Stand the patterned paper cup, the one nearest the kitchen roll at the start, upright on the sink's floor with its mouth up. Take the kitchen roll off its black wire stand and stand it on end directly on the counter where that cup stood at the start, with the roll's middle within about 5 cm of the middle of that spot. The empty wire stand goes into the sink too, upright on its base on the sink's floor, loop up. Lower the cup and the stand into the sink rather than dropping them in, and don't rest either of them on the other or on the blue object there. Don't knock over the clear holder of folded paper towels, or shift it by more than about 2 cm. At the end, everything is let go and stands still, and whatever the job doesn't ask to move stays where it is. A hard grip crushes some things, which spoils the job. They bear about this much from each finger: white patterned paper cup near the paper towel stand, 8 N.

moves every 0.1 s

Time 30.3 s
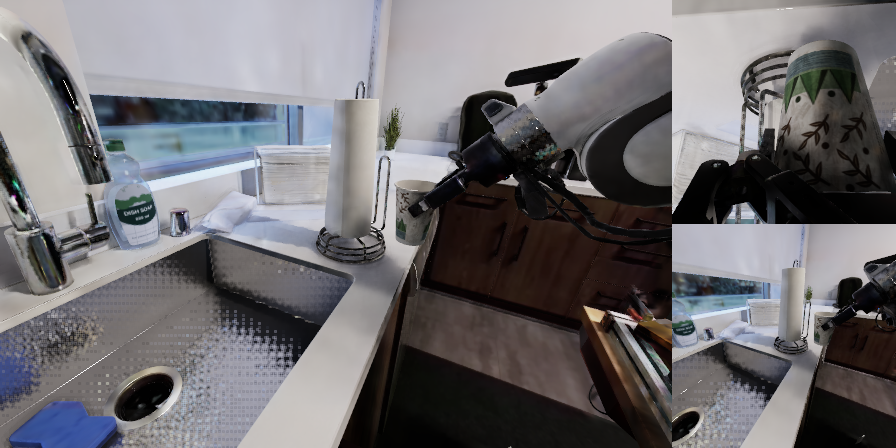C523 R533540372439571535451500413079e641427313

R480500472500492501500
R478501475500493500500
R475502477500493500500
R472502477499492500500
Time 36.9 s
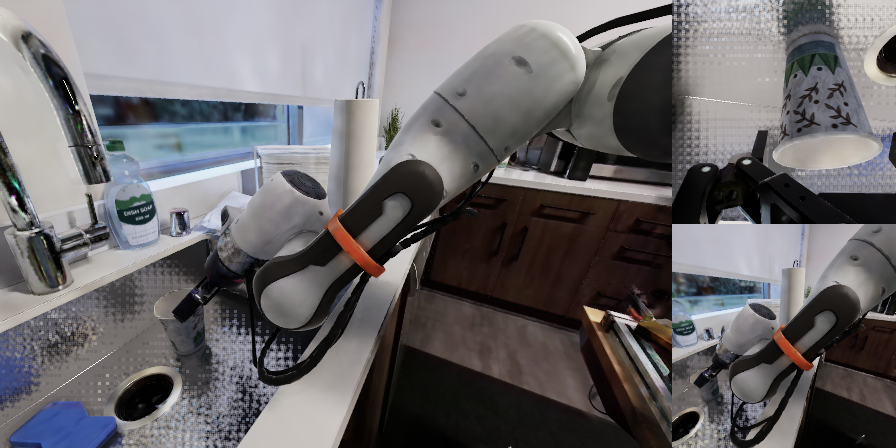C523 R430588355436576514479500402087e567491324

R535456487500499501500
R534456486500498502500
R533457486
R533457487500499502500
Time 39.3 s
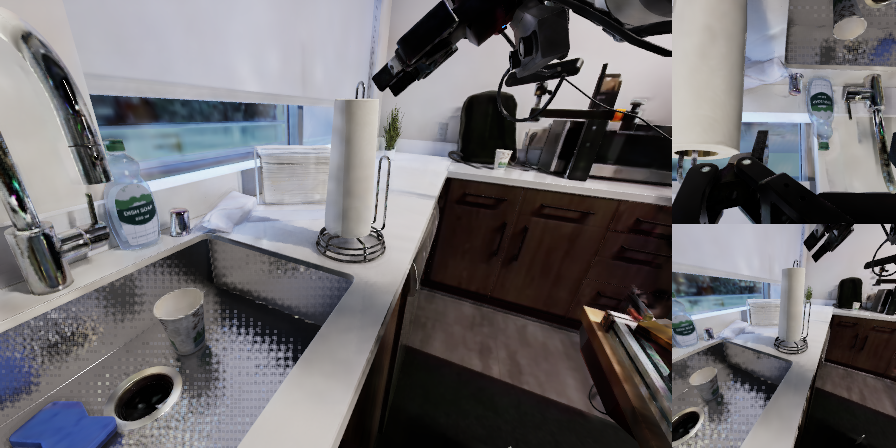C523 R511491359431566529461499408087e660428304

R514494529502510500500
R513494530502509500500e499500494
R511495527501508500500e498500497
R509497522501507500500
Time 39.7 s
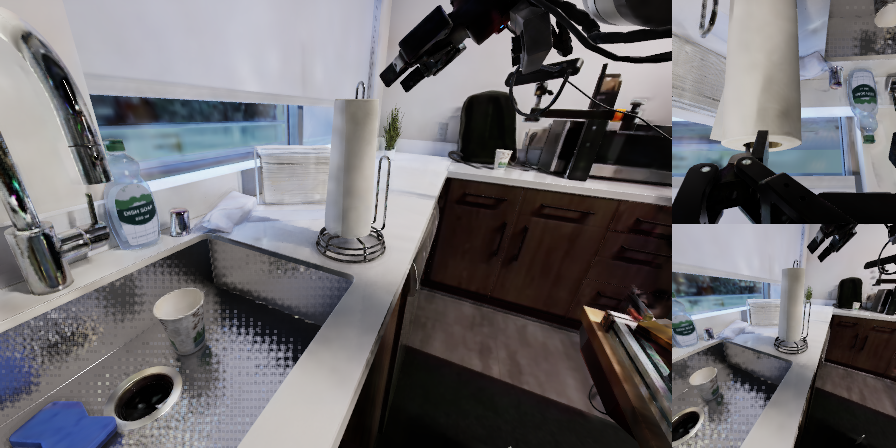C523 R516489372435565539449500414087e660428301

R506498517501505500500
R502499508
R501499508500502500500
R502499509500503500500
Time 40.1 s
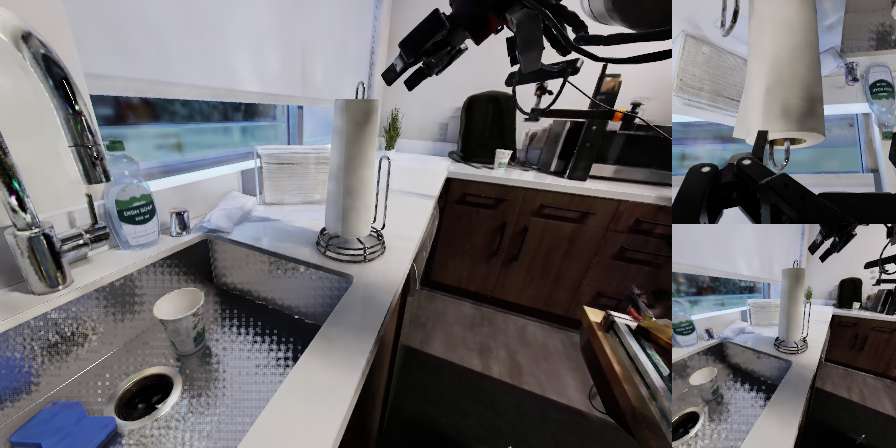C523 R518488377436565542444499417087e659428300

R503499511501503500500
R502499507
R502500506501502500500
R501499507
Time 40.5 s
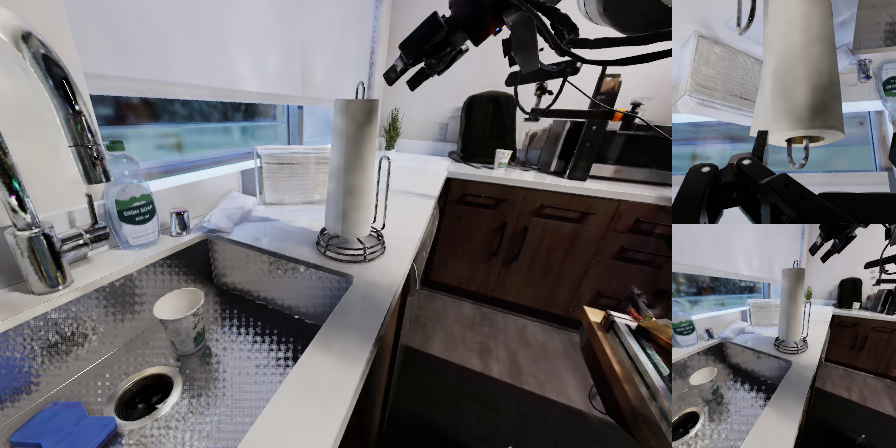C523 R519488380438564545441499419087e658428300

R501499507501502500500
R500499506
R500500503
hold
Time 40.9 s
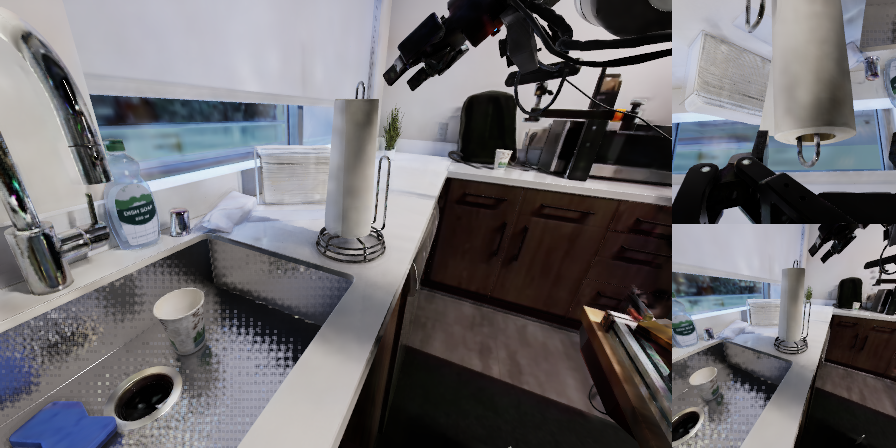C523 R519488382438564546440500420087e656428300

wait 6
R494507505
R487514510
R480519515
R479519516
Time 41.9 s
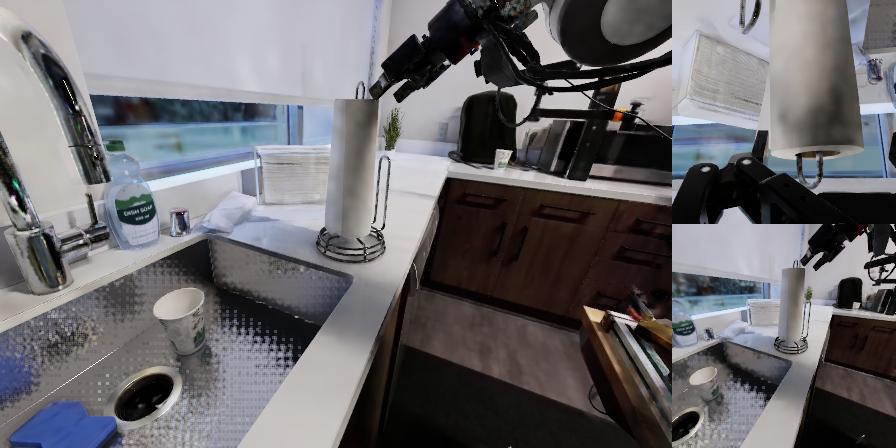C523 R514494386438564546440500420087e648427304

R481517515
R482518514
R484515512
R486513511
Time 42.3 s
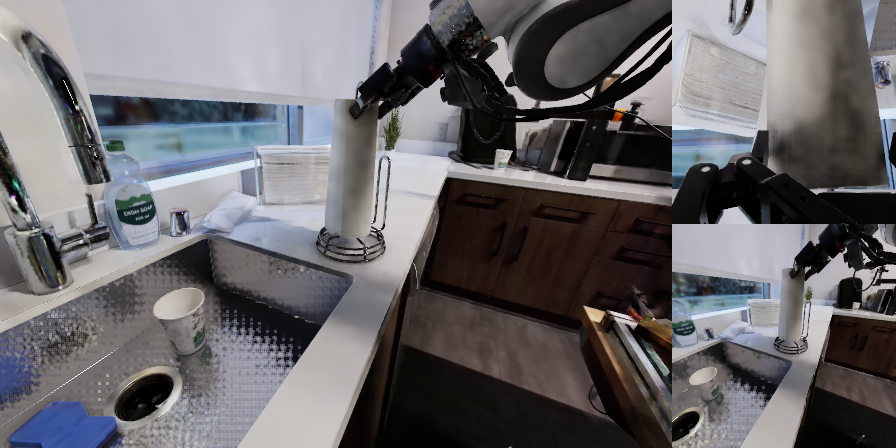C523 R506501392438564546440500420087e638427311

R490509508
R493507506
R496503502
hold
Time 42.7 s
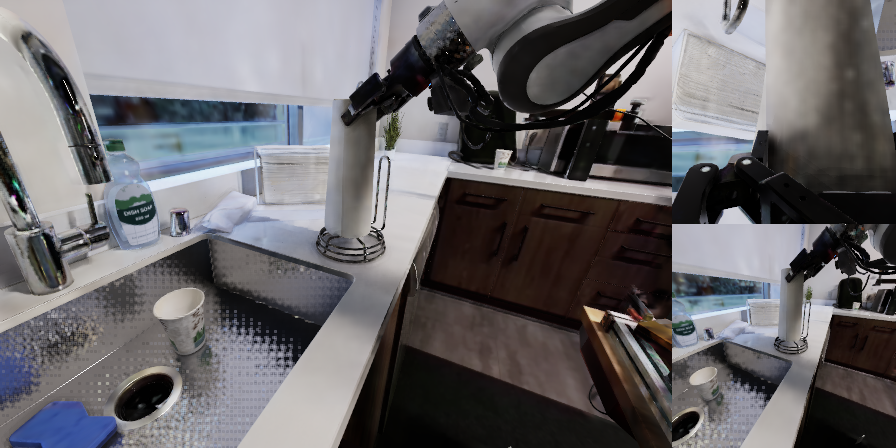C523 R504504394438564546440500420087e634428314

R500500500500501500473
R501500500500501500473
R501500500500500499476
R501501500500500499479
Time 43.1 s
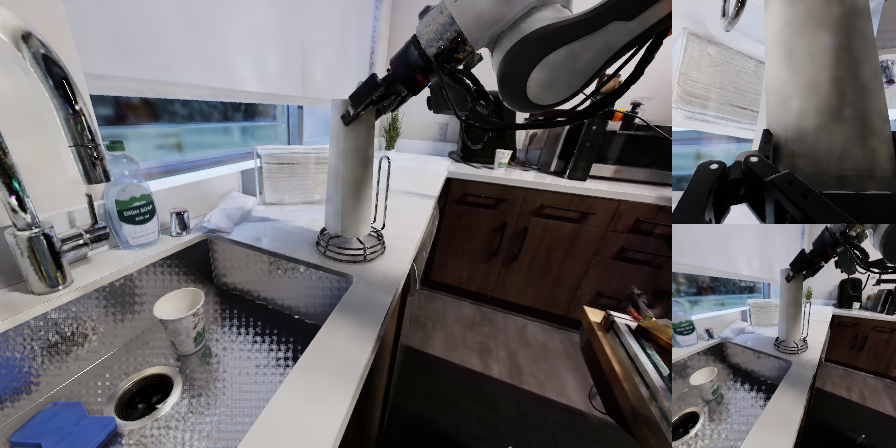C523 R503504394438564546440500420081e634428314

R501502500500500499479
R501502500500500500479
R501490500
R501478500
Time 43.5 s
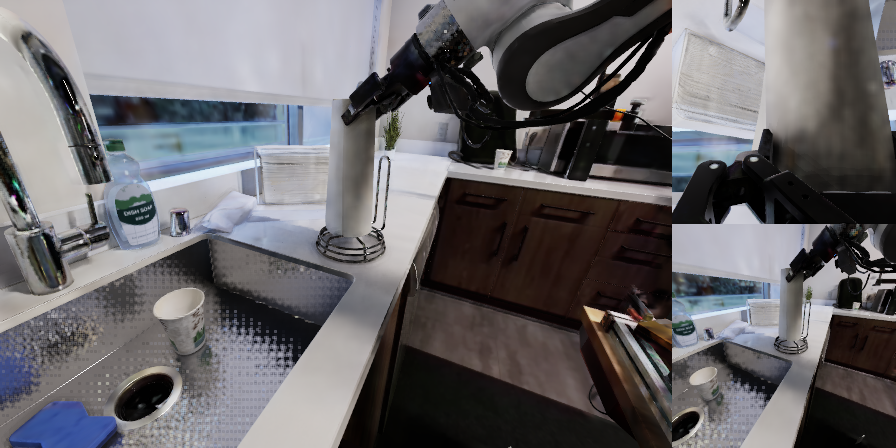C523 R504502394439564546440500420081e635428313

R500457499
R499447498
R499444499
R499446500
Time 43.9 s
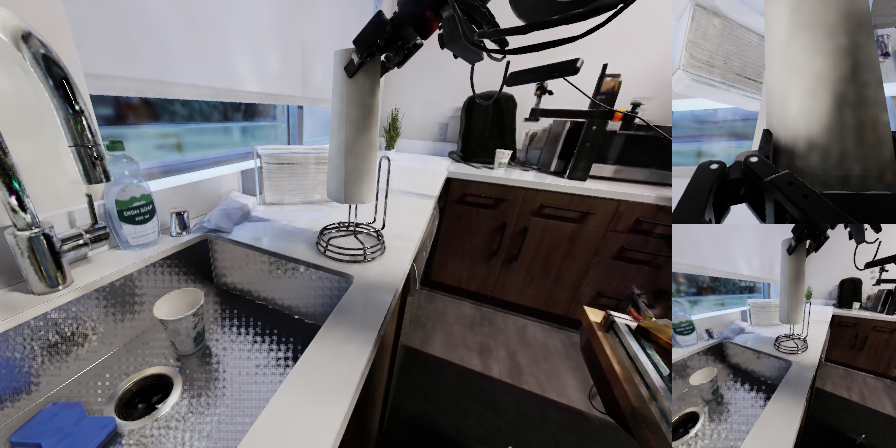C523 R504481393439564546440500420081e642427309

R499445500
R499445500
R499445499
R499445500
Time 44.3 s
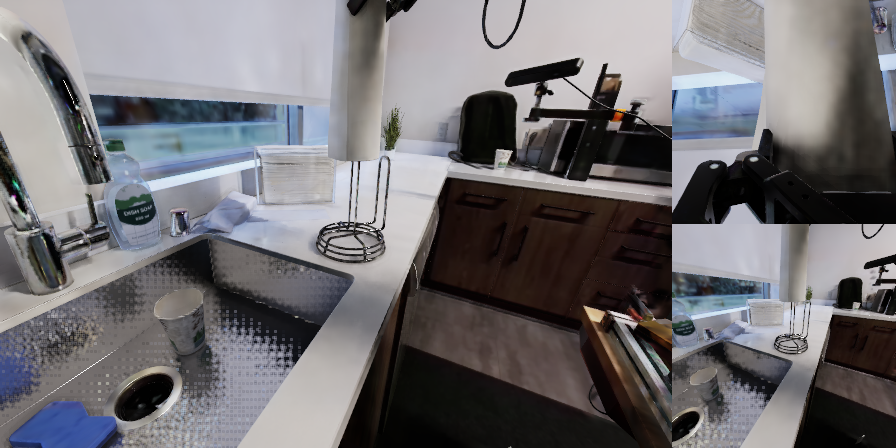C523 R504459394439564546440500420081e645427307

R499444499
R499444499
R499445499
R498445500
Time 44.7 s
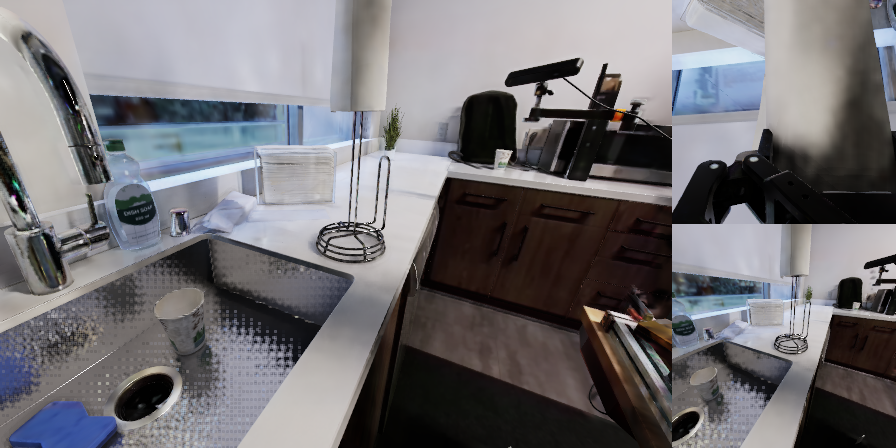C523 R504436393439564546440500420080e644427308

R497445500
R498444500
R498467500
R498489501
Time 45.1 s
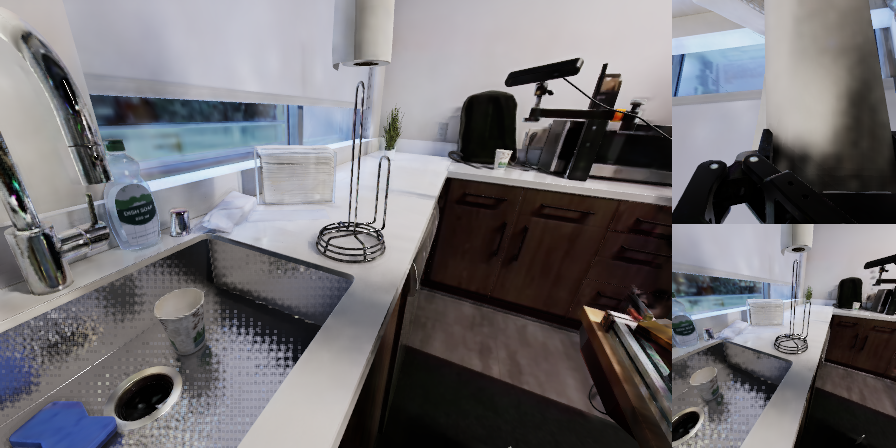C523 R504419393439565546440500420080e640427311

R497502501
R498498500
R499496499
R499496499
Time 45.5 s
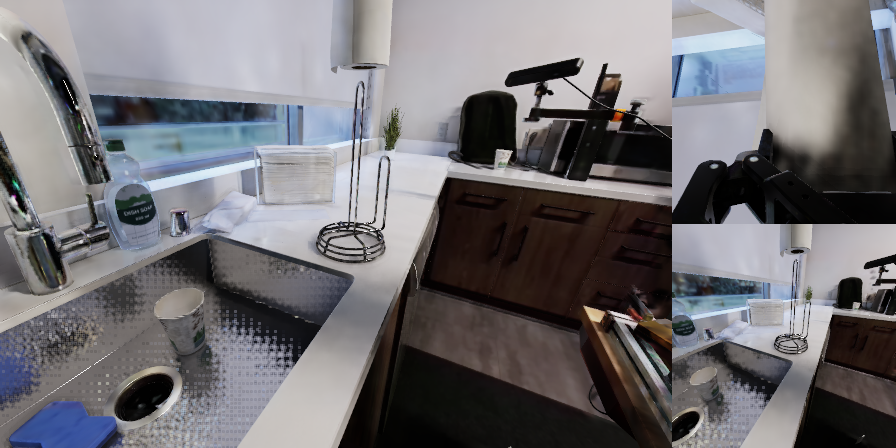C523 R504420393439564546440500420080e640427311

R500497500
hold
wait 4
R506500510500501500490
R512500521500503500490
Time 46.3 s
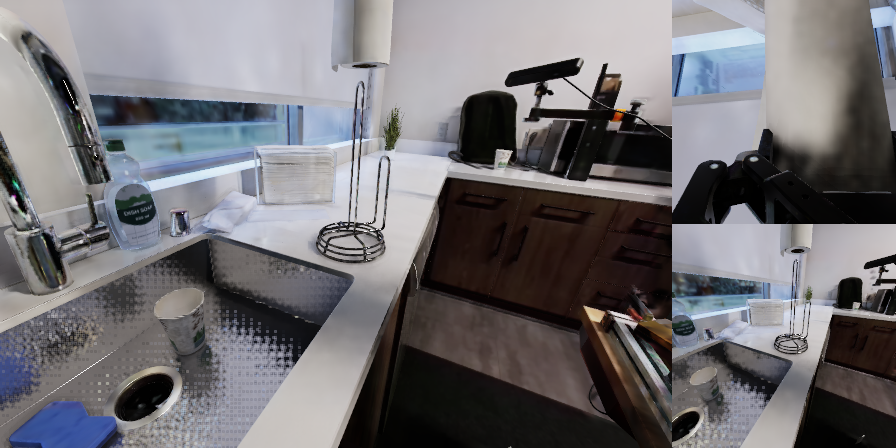C523 R505419396439564547439500421080e640427311

R518500529500504500490
R517500528500503500490
R516502528500503501490
R516504530500504501490
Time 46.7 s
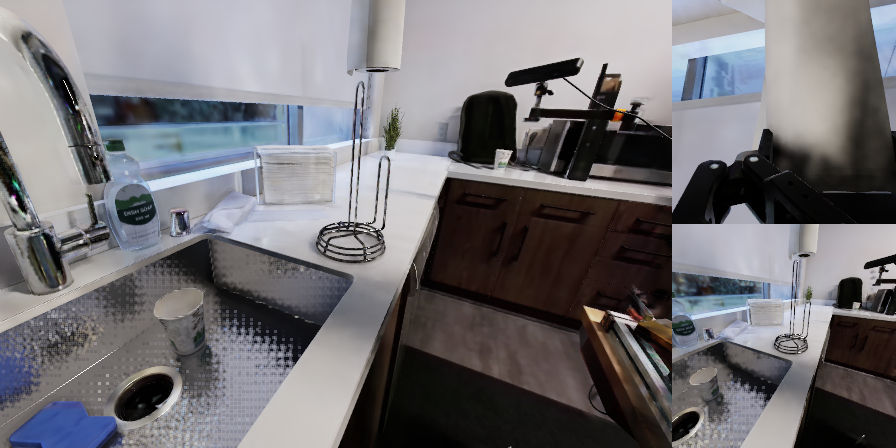C523 R513420408441564550435499424080e640427313

R516509529500504500490
R515511527500503500490
R515514526500503501490
R515517526500503501490
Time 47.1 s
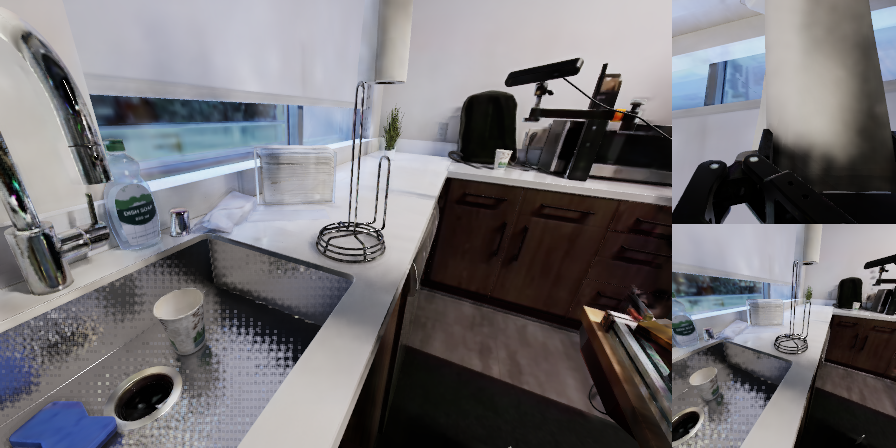C523 R520425420444564553431499428080e641427314

R515519524500503500490
R514519523500504500490
R514520523500504500490
R513521524501504501490
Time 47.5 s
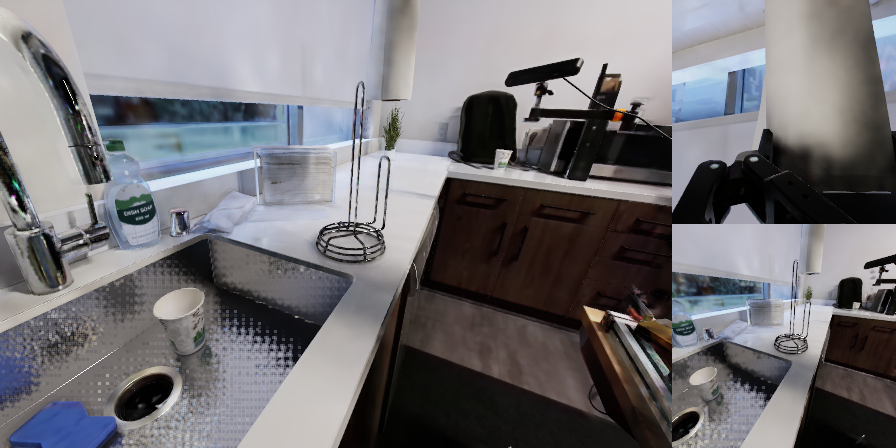C523 R526433430447564556427499432080e641427315

R514520524501503501490
R514520523500503500490
R514520523500504500490
R513520524500504500490
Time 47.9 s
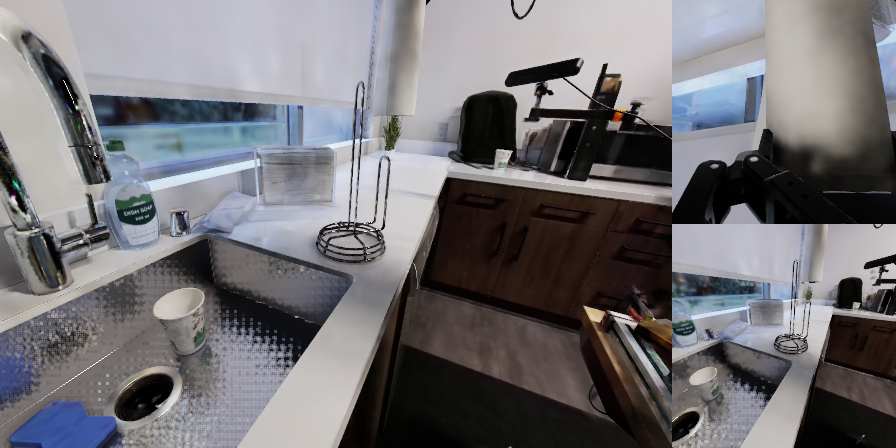C523 R532442441450564558423498436080e641427317

R512523522500504501490
R512525520500504501490
R509527516
R508530514500502500490
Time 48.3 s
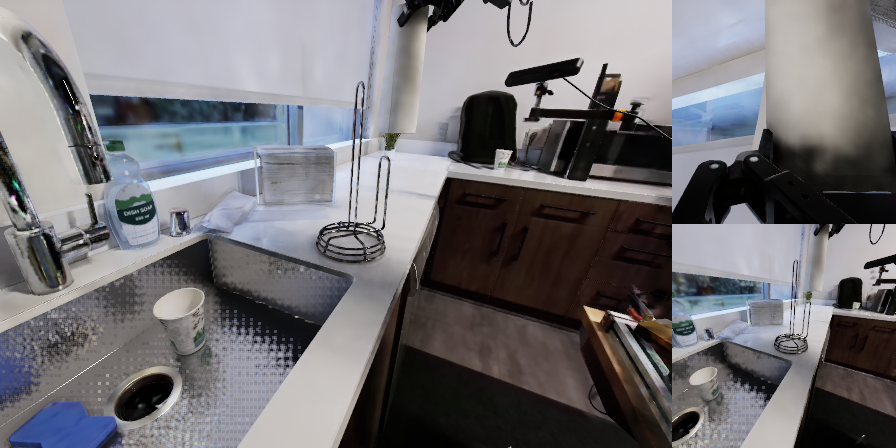C523 R536453449452564561420498439080e640428319

R506531511
R505532509
R503533505
R501534503
